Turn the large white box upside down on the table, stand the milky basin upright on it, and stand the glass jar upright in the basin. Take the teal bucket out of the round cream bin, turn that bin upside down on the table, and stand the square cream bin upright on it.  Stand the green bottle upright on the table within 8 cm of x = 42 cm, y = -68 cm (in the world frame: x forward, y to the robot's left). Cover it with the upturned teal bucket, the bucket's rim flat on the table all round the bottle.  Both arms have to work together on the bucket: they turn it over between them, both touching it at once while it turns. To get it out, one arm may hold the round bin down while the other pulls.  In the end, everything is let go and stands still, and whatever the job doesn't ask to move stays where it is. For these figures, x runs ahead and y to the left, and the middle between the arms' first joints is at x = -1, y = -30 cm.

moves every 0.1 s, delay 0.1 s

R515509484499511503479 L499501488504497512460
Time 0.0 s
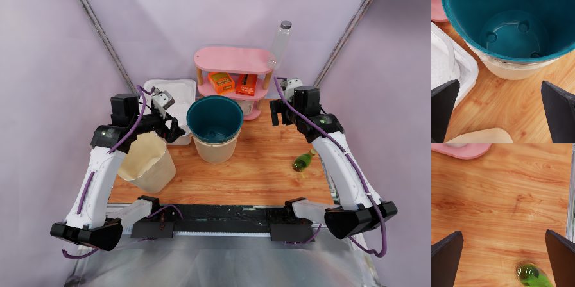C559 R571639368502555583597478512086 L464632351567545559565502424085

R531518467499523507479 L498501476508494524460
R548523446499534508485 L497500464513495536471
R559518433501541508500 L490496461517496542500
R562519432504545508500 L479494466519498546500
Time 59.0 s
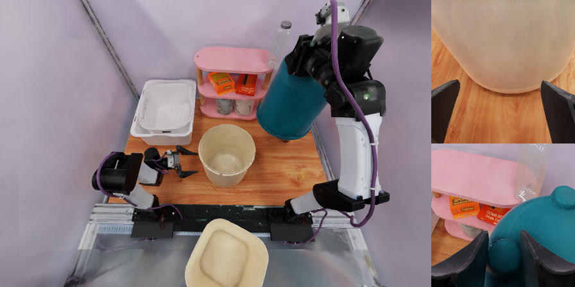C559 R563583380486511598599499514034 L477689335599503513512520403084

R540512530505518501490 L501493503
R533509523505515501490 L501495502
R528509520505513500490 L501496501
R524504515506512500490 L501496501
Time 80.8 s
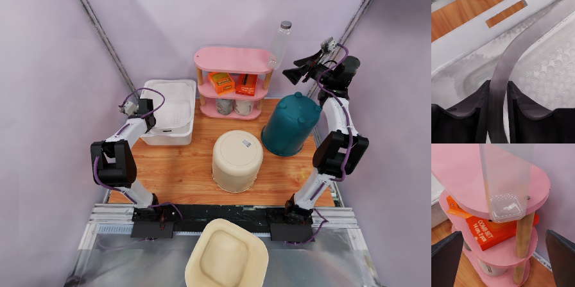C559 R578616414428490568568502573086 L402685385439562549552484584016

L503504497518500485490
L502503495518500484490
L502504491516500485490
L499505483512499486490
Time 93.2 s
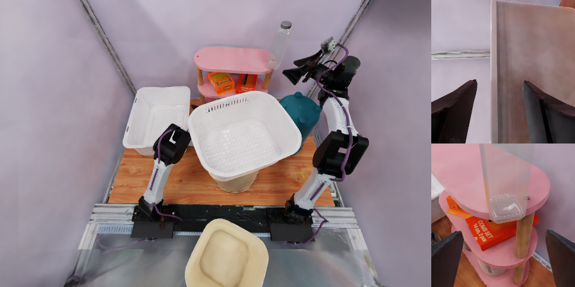C559 R578616414428490568568501573085 L466682415464502593498600497049

L476493508
L478494506500503499500
L486497502500504500500
L491499499
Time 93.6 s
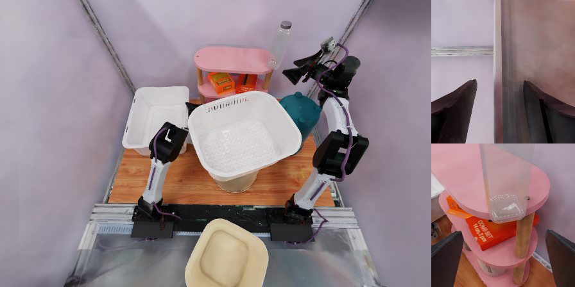C559 R578616414428490568568501573085 L459680419464501593498600498049

L494500497499502500460
L497500496499501500460
L497500496500501500462
L496500496500501500489
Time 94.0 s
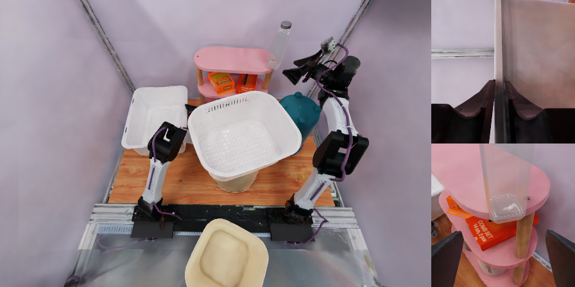C559 R578616414428490568568501573085 L459680419465502594498600497007

L497499497500501500493
L497499498500500500493
L498499499499500500493
L497494500500500497493
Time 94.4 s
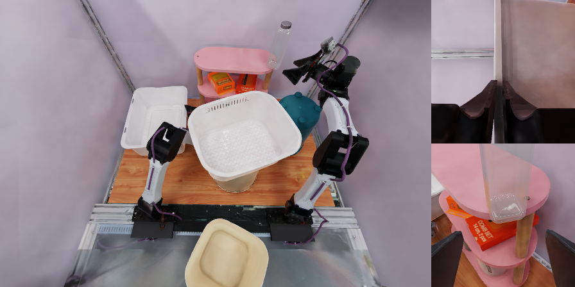C559 R578616414428490568568501573085 L458680418466502594499600498007

L496489500500500495493
L495484500500499493493
L496482500500500492493
L499487500499500494493
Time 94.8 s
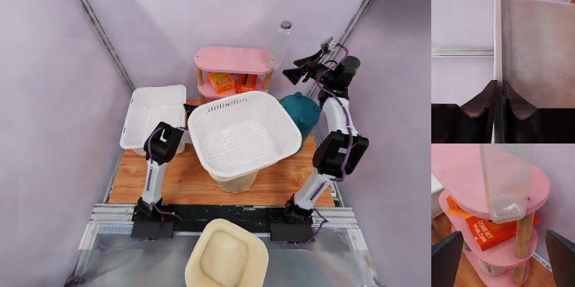C559 R578616414428490568568501573085 L456676418465503594504600498007

L502493500499500497493
L504498500
L505501500
L505501501
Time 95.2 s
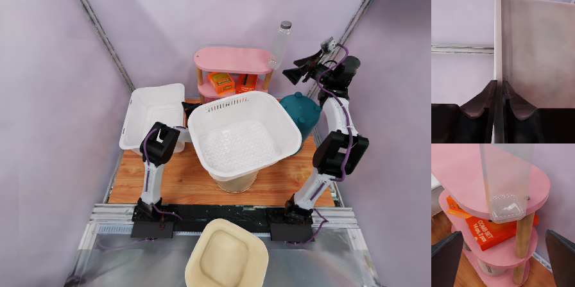C559 R578616414428490568568501573085 L455674418465504594508600499007

L505501501
L504501501
L503501501
L503500501
L503500501
L502499501
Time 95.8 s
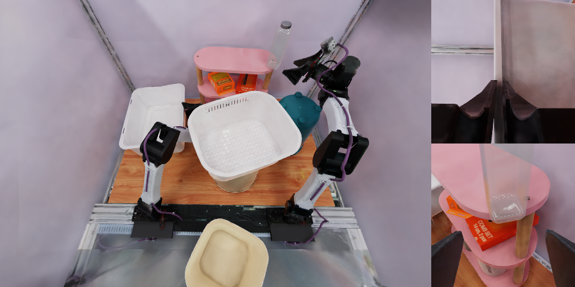C559 R578616414428490568568501573085 L456675418465505594507600497007

L502498501
L501498501
L501498500
hold
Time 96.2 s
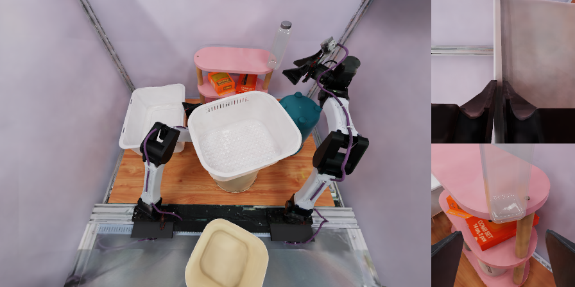C559 R578616414428490568568501573085 L456675418465506594507600497007

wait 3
L496489499498500490493
L491478498496499480493
L482458497497498470493
L474441496499497464493
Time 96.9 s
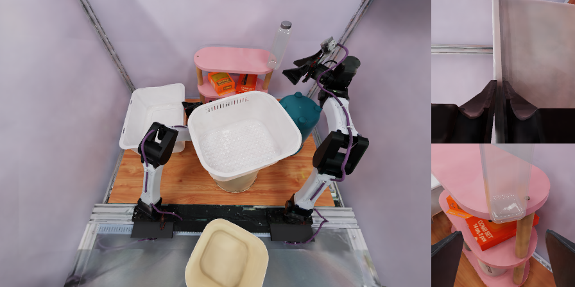C559 R578616414428490568568501573085 L455669418464511593518598495008

L468442495501496462493
L466450495500496462493
L467461493499497463493
L469465491500496463493
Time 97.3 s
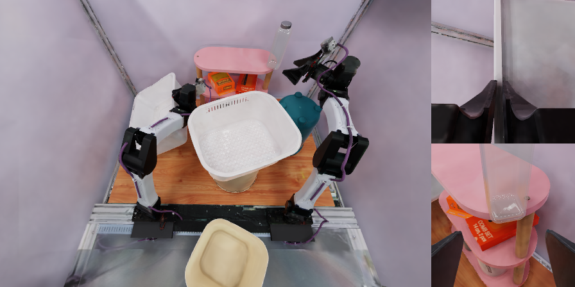C559 R578616414428490568568501573085 L445648417464519591553585504007

L471468488501496463493
L474468486503496462493
L477472485505496461493
L479474484508496461493
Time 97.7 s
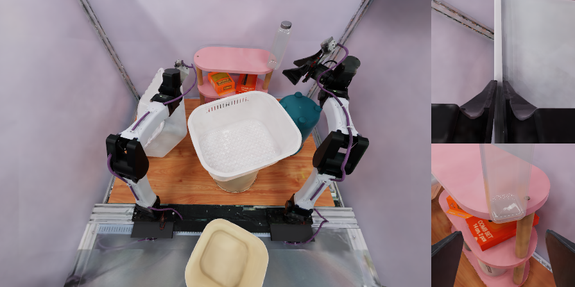C559 R578616414428490568568501573085 L434638414464529589577563511007

L480481482509496460493
L481484481509496460493
L483478482512497459493
L485471484513497459493
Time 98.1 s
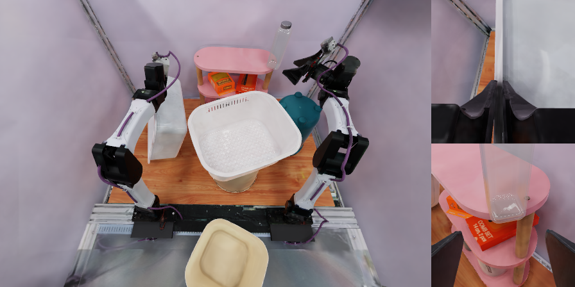C559 R578616414428490568568501573085 L426636408468537587592534520007

L488465488516497458493
L490460491519498458493
L491459494523499457493
L495461497525501456493
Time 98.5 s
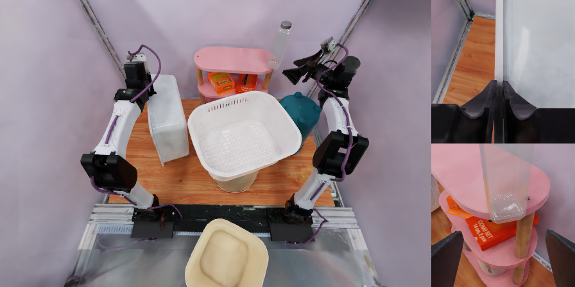C559 R578616414428490568568501573085 L418633403473541587596502529007

L491471497526503456493
L486484498526505457493
L475500498526505458493
L468508498527505459493
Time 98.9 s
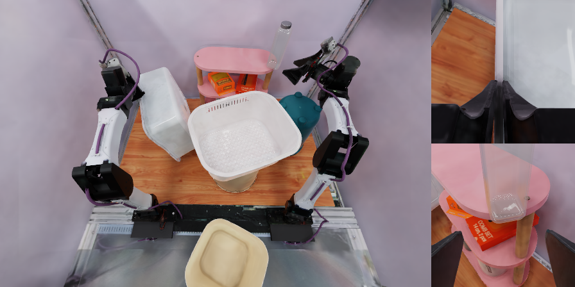C559 R578616414428490568568501573085 L409637398482539590588466533007

L467512498528505460493
L470514498529505462493
L480523500528507464493
L488531501526508466493
